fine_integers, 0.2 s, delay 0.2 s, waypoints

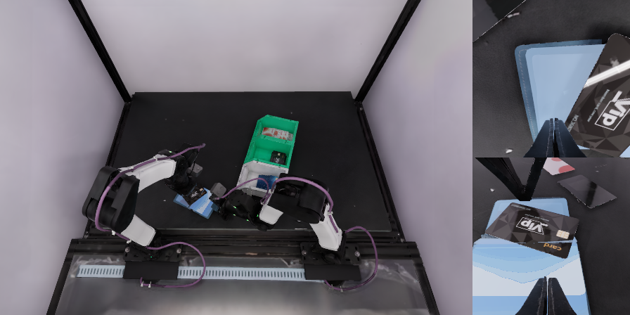R 192 111 29, 43 80 -42, 88 -48 0, 0. L 223 227 34, 5 8 -100, -50 -86 -9, 0. Camera -182 -3 965, 51 3 -86, 2 -100 -2
19246,11121,2868,-19476,-11535,-12401,0,22295,22709,3385,-29466,7983,-409,0

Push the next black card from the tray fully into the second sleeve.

19249,11135,2897,-19606,-11602,-12327,0,22008,23161,2493,-29588,7408,-256,0
